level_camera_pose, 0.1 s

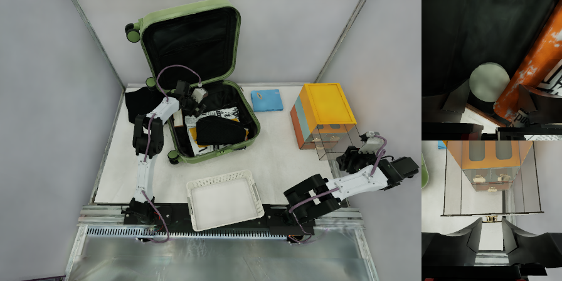R 502 764 345, -1 54 84, 100 2 0, 39. L -119 922 698, 41 81 42, 67 5 -74, 83. Camera 956, -3 87 49, 100 3 0
R625691336499554584600502500039 L470730425541581542567505426083

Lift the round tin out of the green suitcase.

R625691336499555584600502500000 L470730425540581543567506426084
